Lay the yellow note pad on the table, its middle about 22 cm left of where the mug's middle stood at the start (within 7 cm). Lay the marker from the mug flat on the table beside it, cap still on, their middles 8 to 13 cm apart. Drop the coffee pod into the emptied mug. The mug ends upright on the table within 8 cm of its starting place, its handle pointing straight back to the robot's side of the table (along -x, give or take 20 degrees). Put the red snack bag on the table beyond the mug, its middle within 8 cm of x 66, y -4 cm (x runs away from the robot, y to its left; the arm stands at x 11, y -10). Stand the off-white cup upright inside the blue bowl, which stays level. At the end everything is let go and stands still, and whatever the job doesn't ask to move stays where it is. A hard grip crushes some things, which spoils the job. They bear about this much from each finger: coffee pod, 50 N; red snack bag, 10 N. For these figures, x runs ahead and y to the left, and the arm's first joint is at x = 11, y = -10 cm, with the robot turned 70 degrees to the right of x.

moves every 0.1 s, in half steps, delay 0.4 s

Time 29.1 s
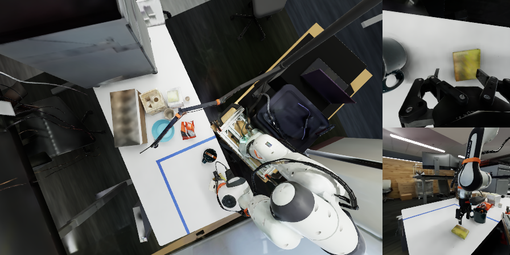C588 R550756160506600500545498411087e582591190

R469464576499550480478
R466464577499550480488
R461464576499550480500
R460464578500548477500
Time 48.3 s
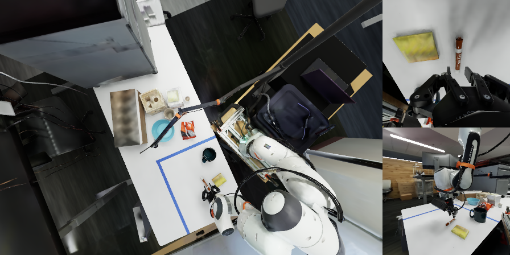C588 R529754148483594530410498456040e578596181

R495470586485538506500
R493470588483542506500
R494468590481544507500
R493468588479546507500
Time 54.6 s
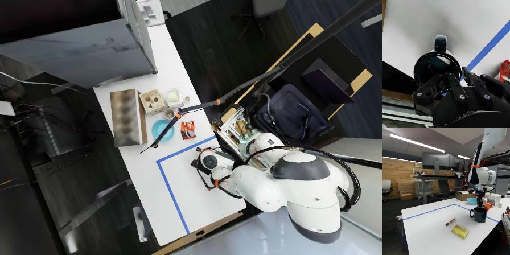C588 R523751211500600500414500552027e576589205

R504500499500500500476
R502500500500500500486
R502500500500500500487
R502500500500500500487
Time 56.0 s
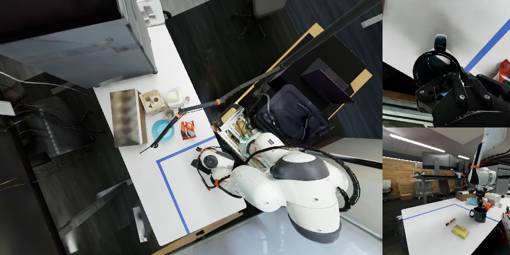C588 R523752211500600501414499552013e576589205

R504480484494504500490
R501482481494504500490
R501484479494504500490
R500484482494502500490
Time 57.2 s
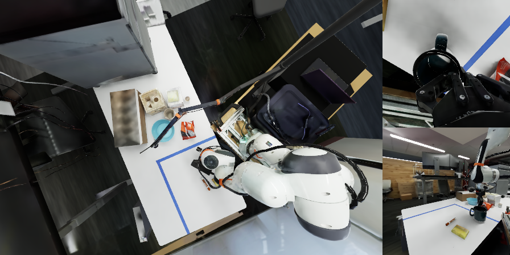C588 R523748211500600500414500551013e580587208

R497504505
R497504505
R496504499502492500490
R493504496502482500490
R489504490502468500490
R484504487502456501490
R480502486502448501490
R476504487502444501490
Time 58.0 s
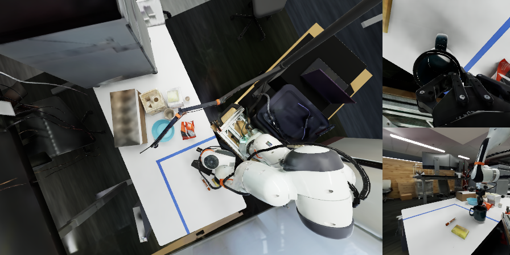C588 R524748210500600499414500551013e581586209

R476504485502444501490
R478506485504442499490
R480506484504442499490
R484506484504442499490
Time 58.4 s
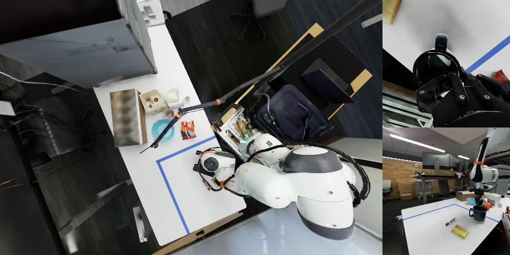C588 R523748207500600499405500533013e581586209

R486506485504442499490
R488508484504440499490
R490508484504440499490
R490508484503440497490
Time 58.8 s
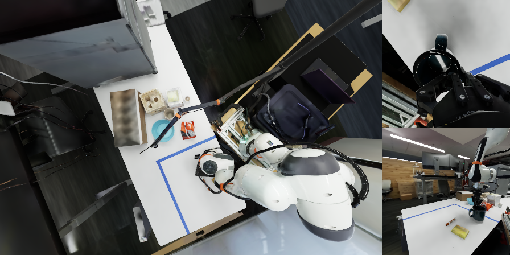C588 R521747203499600499400499506013e581587208

R492508485503440497490
R494508485501440498490
R496508484502440500490
R498508484502440500490
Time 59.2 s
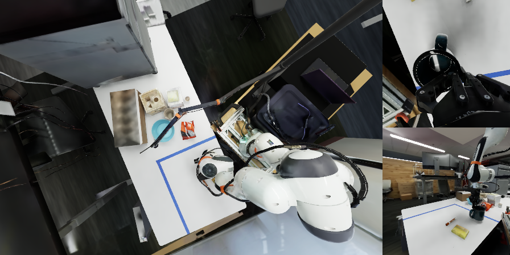C588 R520747200499600499402499478013e580587207

R498508484504440499490
R499506486504440499490
R500506485502440500490
R503506487502442500490
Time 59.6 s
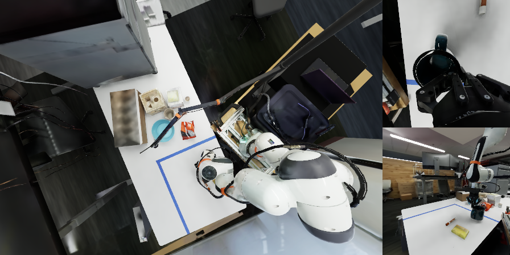C588 R520747196499600499413499451013e580587206

R503506489502442500490
R505506488502440500490
R508506490502440500490
R510506491502440500490
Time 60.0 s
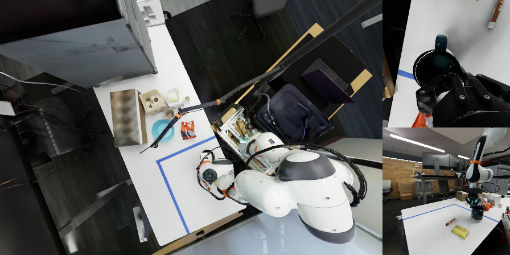C588 R521747193499600499430499429013e580587206

R513506493502440500490
R515504494502440500490
R517504496502440500490
R520504497502440500490
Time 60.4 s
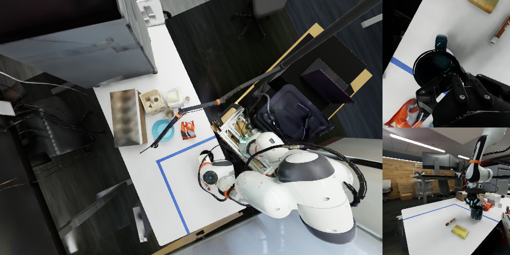C588 R522748191499600499452499412013e580587206

R520502499500440500490
R520500499500440500490
R519498501500440500490
R519498501500440502490
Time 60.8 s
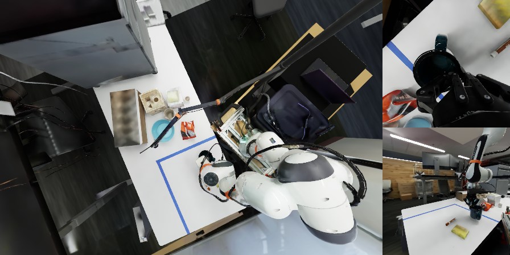C588 R523748189500600500478500402013e580587206

R519496501499442502490
R519494501499444502490
R515494502499448502490
R513496503499454502490
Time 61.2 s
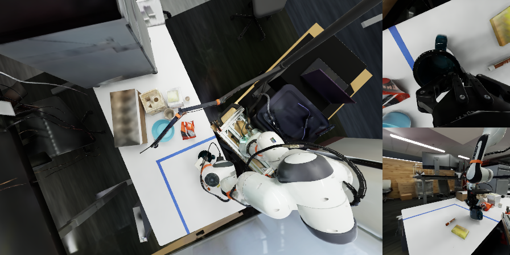C588 R526749189501600500506500400013e580587206

R511502503499460504490
R509508502499466504490
R507512502499476504490
R502516501499484504490
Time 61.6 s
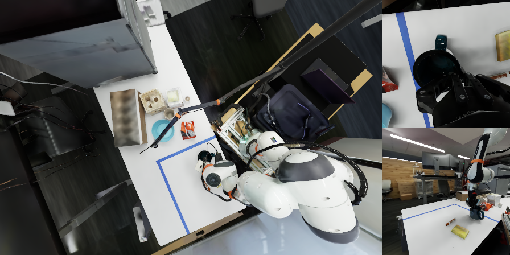C588 R528749189502600500531500405013e581587206

R500516502499490504490
R498514500499494504490
R498512500499496504490
R498510500
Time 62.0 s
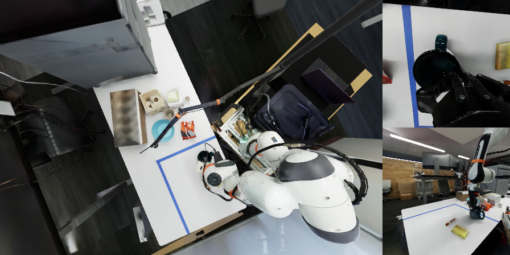C588 R529750189502600500544499410013e581587206

R498510500
R496508501499496504525
R499508502499496502525
R500506502500498500524
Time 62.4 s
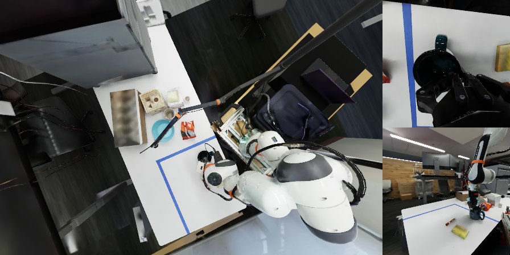C588 R530750189502600500546499411013e580587206

R503506503500498500515
R504506501502500500506
R504506501
R504504501
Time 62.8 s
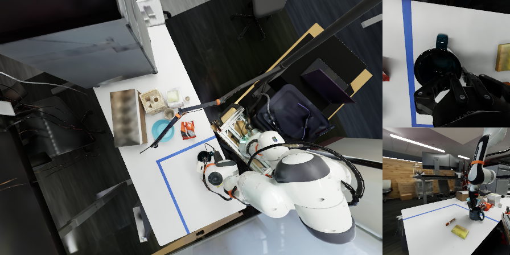C588 R529751189500600499547500412027e579588205

hold
hold
hold
hold
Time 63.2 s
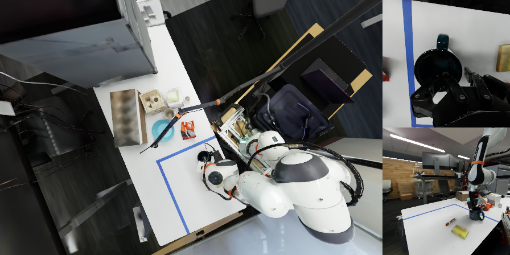C588 R529751190500600500547500412037e579588205

hold
hold
hold
hold
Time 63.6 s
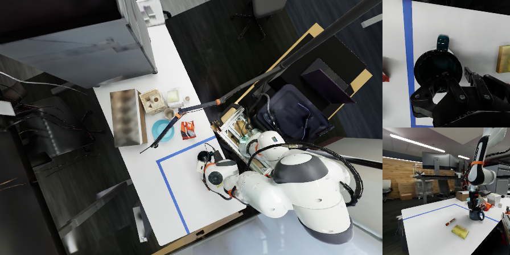C588 R529752190500600500548500412038e579588205

hold
hold
R500484500
R500468500
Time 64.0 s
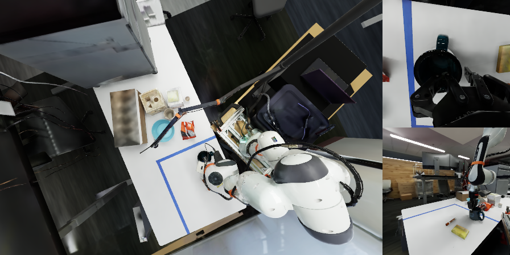C588 R529752190500600500547500412038e579588205

R500448498
R505430497
R508420500
R511414501
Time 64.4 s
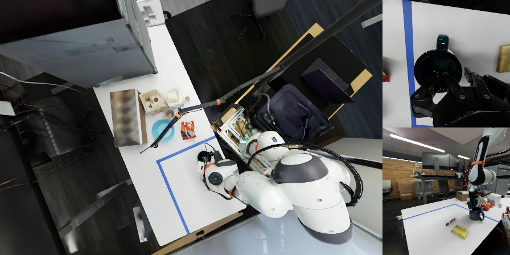C588 R529751190499600501547501412038e579588205

R509410518499502496500
R507408535499504494500
R500396564500508492533
R493386586502510491533
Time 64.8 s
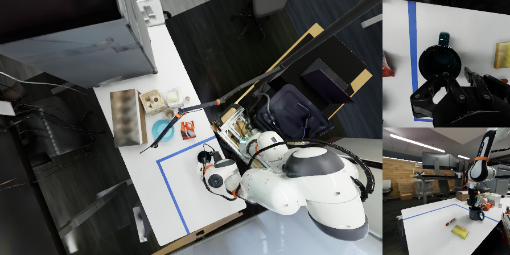C588 R528745189499600501547501412038e586585210

R487376598504510491530
R482370601504508491521
R482368601504506491511
R482370601503506489500e591512516
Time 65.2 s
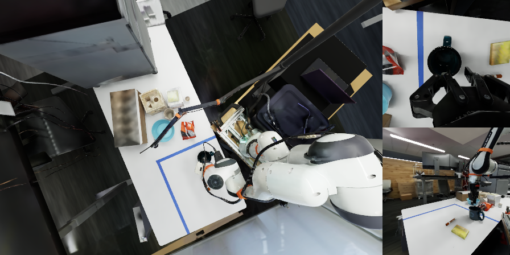C588 R527733194502600501545500411045e600583219

R484372601503504489500e571512505
R482376601503504489500
R482378599505504488500
R482378599505504488500
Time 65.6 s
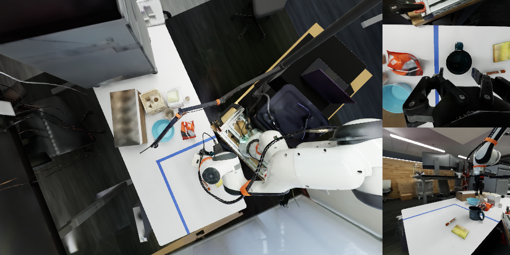C588 R524717208506600504538501407071e615583226

R482380601505504486500
R481382604505502486500
R483394595503502487500
R482408585503500487500
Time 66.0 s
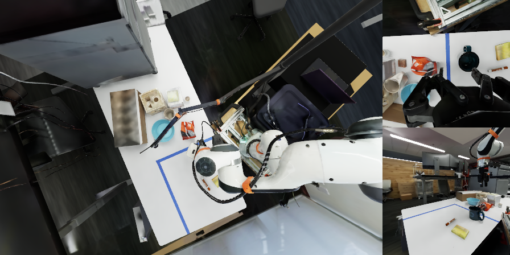C588 R521700223510599506532502405071e623585227

R479414590503500487500
R474414601502500485500
R474422601502500485500
R473430598502500485500
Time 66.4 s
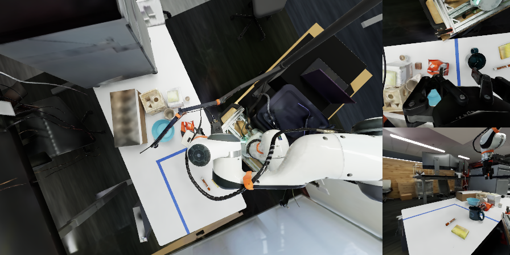C588 R518684238514599508527504404071e624585227

R472438587501500487500
R474446585501498487500
R474450585501498487500
R474456587501496487500
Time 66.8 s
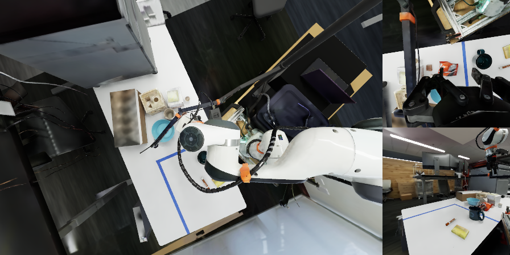C588 R515673252517598510523506403071e620584227

R473460589499496488500
R471468590499496488500
R469474592499496488500
R469482590498496490500
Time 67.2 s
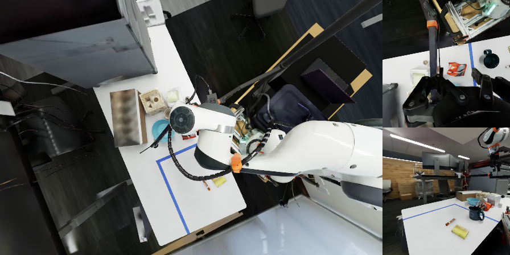C588 R511666266519597512520508402071e613583226

R467488589496494491500
R466498587494494491500
R461506584492494494500
R458518579489494497500
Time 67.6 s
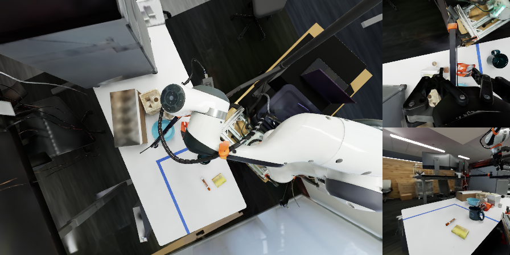C588 R508663280522597513518509402071e604583227

R453526576490494500500
R452540574487494505500
R452550570485494508500
R456562563484494512500
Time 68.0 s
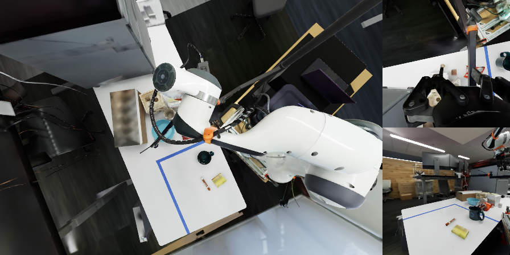C588 R506663295525596515518510402071e593584227

R459570558483494515500
R462578547480494517500
R465582540478494520500
R465586532479494522500
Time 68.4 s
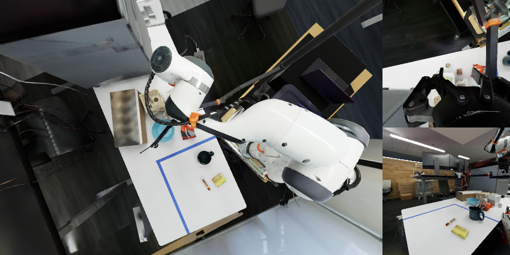C588 R502669306524596512517508402071e583586229

R468588527479494522500
R471594517477496524500
R474598513478496526500
R477600506476496527500
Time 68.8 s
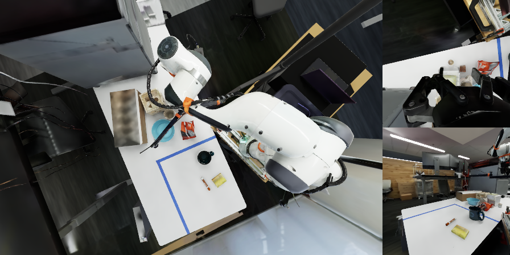C588 R500681314517598506516503401071e575590231

R479600499476494529500
R479598497476494529500
R478598493477496531500
R479598491477496531500
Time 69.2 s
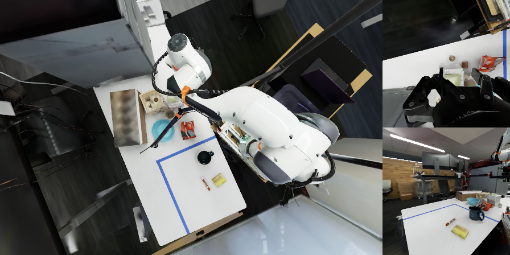C588 R498695319508600498514497401071e570593235

R479598491477496533500
R479598489477496533500
R481598488479496532500
R481596488479498532500
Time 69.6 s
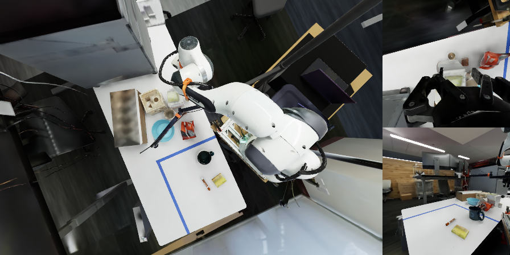C588 R498710320497599488514488402071e565597239

R480596486479498532500
R478592487479498532500
R479582489483498531500
R475566492486498528500
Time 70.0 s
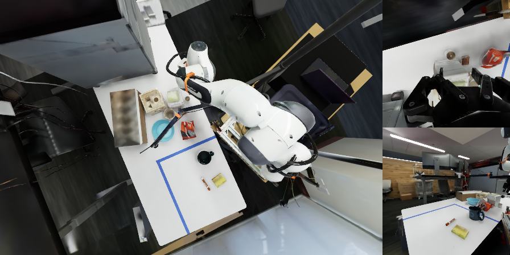C588 R499725319486596478515480403071e562602245

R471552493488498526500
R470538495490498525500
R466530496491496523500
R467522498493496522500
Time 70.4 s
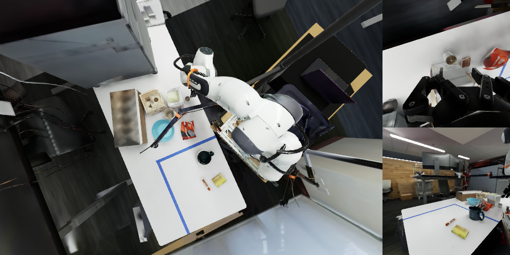C588 R500739317476592469516472405071e559607252

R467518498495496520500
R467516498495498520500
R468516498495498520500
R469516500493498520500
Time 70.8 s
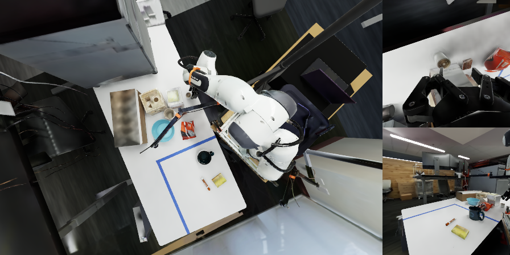C588 R501746316471589465517469406071e558611256

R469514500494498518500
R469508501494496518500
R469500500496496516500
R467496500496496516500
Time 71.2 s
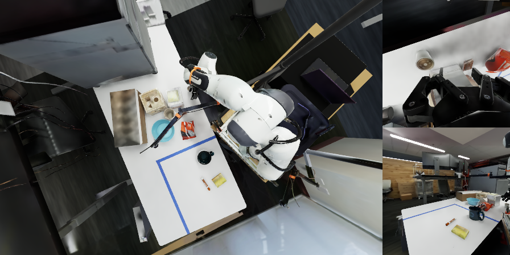C588 R500749316468588464517468407071e557613258

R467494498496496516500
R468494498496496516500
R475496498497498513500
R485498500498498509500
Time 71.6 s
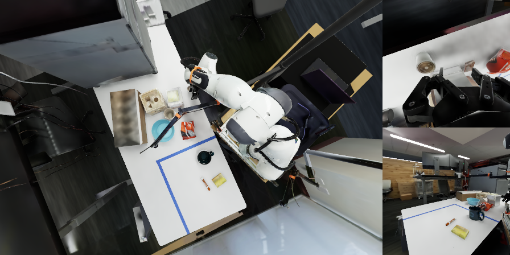C588 R501751316468587463517467407071e557614259

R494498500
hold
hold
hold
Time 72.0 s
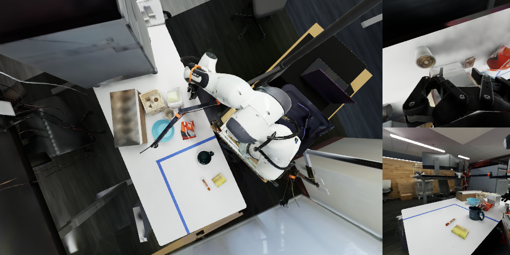C588 R497750316463585462520467408071e557615260

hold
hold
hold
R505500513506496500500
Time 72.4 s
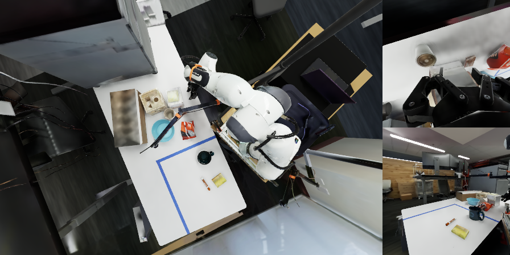C588 R496750316462584461521467408071e558615261

R510500531515492502500
R518498557528486505500
R524498581538482505500
R529500592543480506500
R530502594545478505500
R520524571536482503500
R510546549527488501500
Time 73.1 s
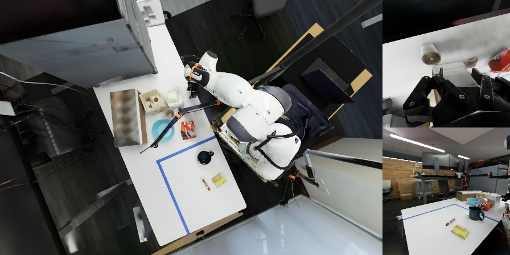C588 R497750320462586465526474407071e558615261

R496562526516494500500
R486570512510496500500
R481562507508498498500
R479552507508500498500
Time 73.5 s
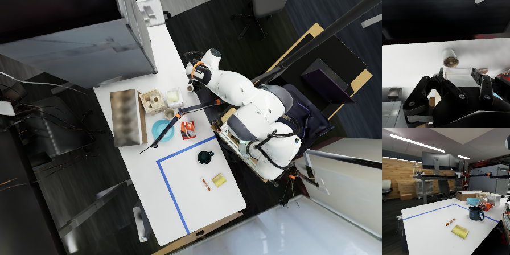C588 R501751332461589478536493407071e558616262

R482538511506502499500
R484528512506502500500
R491518515506502500488
R496510516506500500488
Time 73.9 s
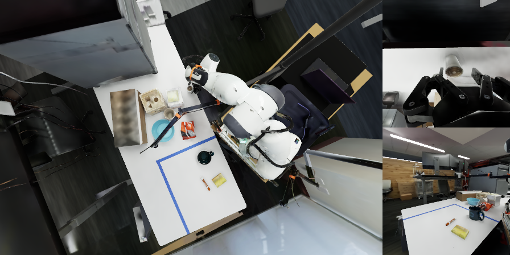C588 R500760331462590480538495408071e556620264

R498506515506500500490
R497502513506500500500
R499502513
R499502511
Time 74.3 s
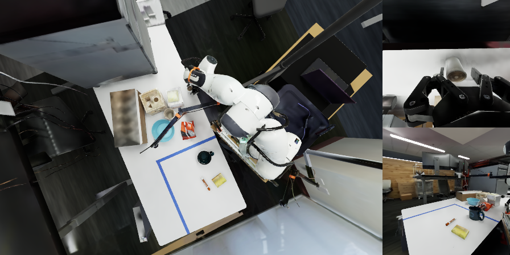C588 R498764331462590480538496408063e554623265

R498504509
R499502504
hold
hold
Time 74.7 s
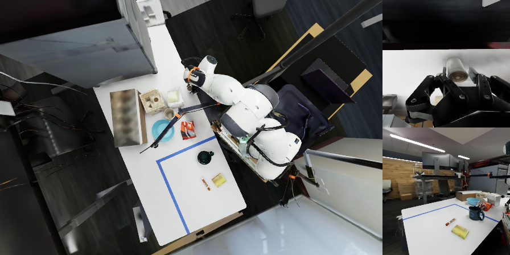C588 R498764332462590481538497408058e554624265

R500500502500500500460
R500500500500500500460
R500500500500500500460
R500500500500500500460
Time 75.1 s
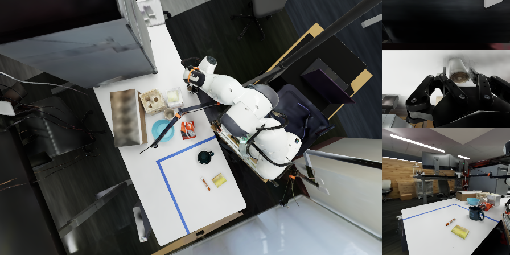C588 R497764333462591482538498408058e554624265

R500500500500500500460
R500500500500500500460
R500500500500500500460
hold
